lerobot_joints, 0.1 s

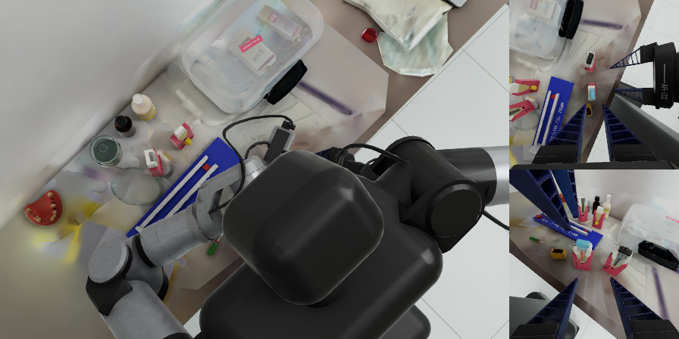R joints 41 -58 37 -127 87 18 4, 165 -188 82, 74 40 -54, 55 -82 14, 63. L joints -63 13 -68 -118 44 95 50, 198 -119 158, 13 -31 -94, -92 -40 0, 33. Camera 55 67 1439, 14 -13 -98, -69 -72 0
{"right_j1.pos": 41.1, "right_j2.pos": -58.2, "right_j3.pos": 36.6, "right_j4.pos": -127.4, "right_j5.pos": 86.6, "right_j6.pos": 17.6, "right_j7.pos": 4.1, "right_grip.pos": 61, "left_j1.pos": -62.9, "left_j2.pos": 13.4, "left_j3.pos": -67.7, "left_j4.pos": -118.0, "left_j5.pos": 44.4, "left_j6.pos": 95.3, "left_j7.pos": 50.3, "left_grip.pos": 32}

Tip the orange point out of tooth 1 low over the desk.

{"right_j1.pos": 40.2, "right_j2.pos": -54.8, "right_j3.pos": 39.5, "right_j4.pos": -122.5, "right_j5.pos": 101.0, "right_j6.pos": 20.4, "right_j7.pos": 18.9, "right_grip.pos": 62, "left_j1.pos": -65.2, "left_j2.pos": 14.7, "left_j3.pos": -69.1, "left_j4.pos": -118.3, "left_j5.pos": 45.9, "left_j6.pos": 93.1, "left_j7.pos": 48.1, "left_grip.pos": 33}
